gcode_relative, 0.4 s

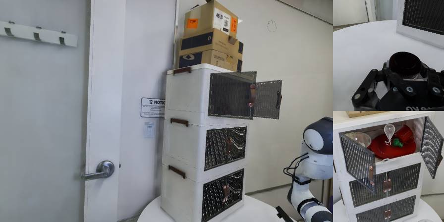R 483 -181 27, 62 70 -35, 74 -67 -2, 65. Camera 152 570 628, 82 -57 -4, -57 -82 5

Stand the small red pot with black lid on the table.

G91 G1 X0.0 Y0.0 Z0.0 A0.0 B0.0 C0.0 S56.1
